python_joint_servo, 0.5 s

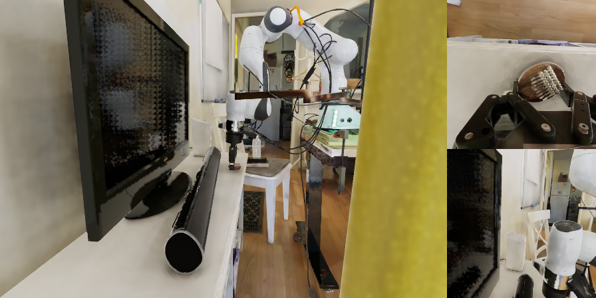R joints 3 51 7 -121 -58 172 66, 473 162 12, 5 0 -100, 0 100 0, 66. Camera 403 1216 319, 10 -97 -21, -99 -10 0
arm.servo_j([0.058, 0.893, 0.114, -2.113, -1.017, 3.004, 1.144])
arm.gripper.move(0.066)

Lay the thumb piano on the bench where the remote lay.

arm.servo_j([0.054, 0.900, 0.120, -2.105, -1.019, 3.004, 1.144])
arm.gripper.move(0.026)
